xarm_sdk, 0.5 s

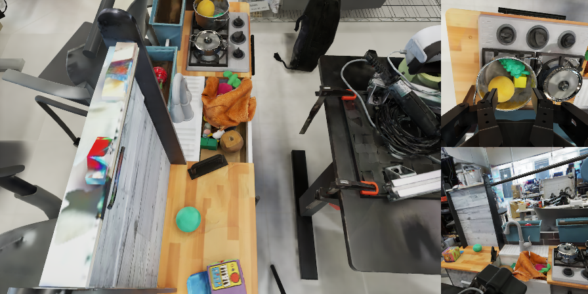R 668 -446 293, 13 10 -99, -14 99 8, 47. Camera 600 450 886, 3 -44 -90, -100 -7 0
arm.set_servo_cartesian([667.9, -445.7, 292.6, 175.4, 8.1, -172.7])
arm.set_gripper_position(466)

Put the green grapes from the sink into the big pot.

arm.set_servo_cartesian([668.6, -443.3, 309.6, 180.2, 0.1, -173.0])
